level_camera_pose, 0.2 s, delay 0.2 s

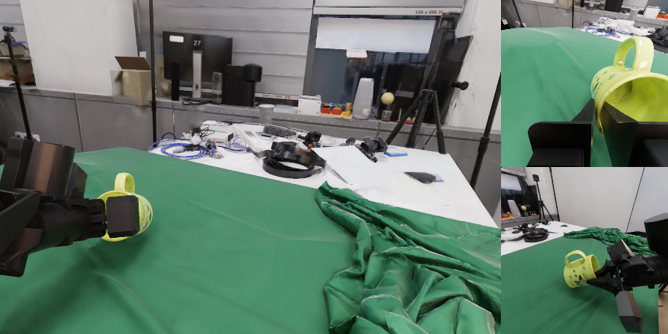R -259 271 442, -7 43 90, 99 -10 13, 3. Camera 352, 2 34 94, 100 -6 0
R435568360493543590599490513003

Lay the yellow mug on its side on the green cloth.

R435569359492537592598485514000
